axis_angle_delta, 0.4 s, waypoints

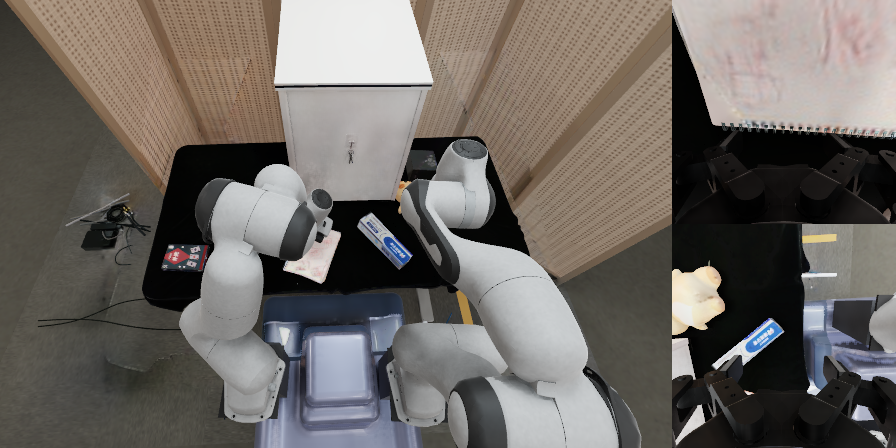R 332 -249 298, 0 0 -100, -100 0 0, 85. L 455 166 9, 12 34 -93, -96 26 -3, 85. Camera -146 19 1122, 51 -1 -86, 2 -100 2

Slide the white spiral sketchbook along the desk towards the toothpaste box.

left position: -3.7 -3.1 -0.7; rotation: -0.13 0.60 0.79 4.2; gripper: 8.5
